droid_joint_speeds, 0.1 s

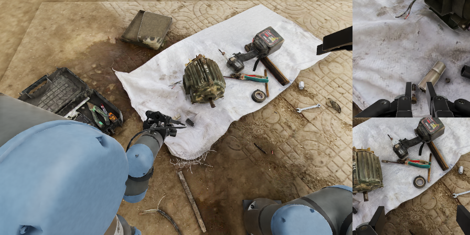R joints -72 -54 -111 -75 83 15, 378 -360 440, 50 2 -86, 1 -100 -2, 88. L joints -110 -109 -157 41 95 -2, 363 61 65, 70 -16 -70, -27 -96 -5, 20. Camera 66 -2 746, 42 2 -91, 2 -100 -1

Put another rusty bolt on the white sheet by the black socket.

[0.00, 0.00, 0.00, 0.00, 0.00, 0.00, 0.00, -0.96, -0.60, 0.63, -0.25, 1.28, -0.60, 0.77]
